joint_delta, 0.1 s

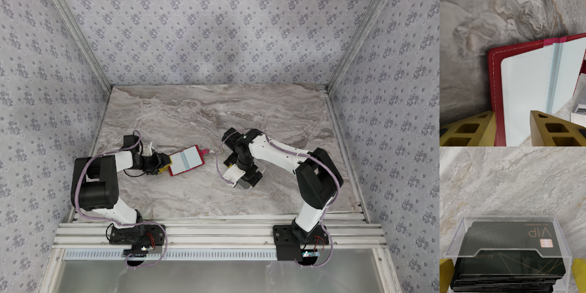R joints 43 100 70 -61 -4 -96, 218 -89 64, -5 4 -100, 66 75 0, 92. L joints 4 92 36 -17 44 -24, 282 217 20, 28 -66 -70, 27 -65 71, 24. Camera -167 -1 955, 50 0 -87, 0 -100 0

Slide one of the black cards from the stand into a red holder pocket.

R500500500500500500495 L496501495500477496499
